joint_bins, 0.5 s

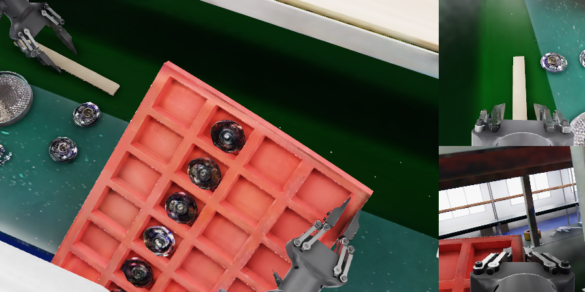R joints 72 -76 -155 120 17 21 22, 382 -284 202, 98 -21 -4, -22 -95 -20, 19. L joints 2 -53 42 -27 -16 -30 78, 537 327 23, -7 -58 -81, -99 13 0, 53. Camera 38 -222 984, 41 17 -90, 39 -92 0

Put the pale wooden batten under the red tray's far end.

128 128 128 128 128 128 128 0 127 128 132 128 126 128 127 148
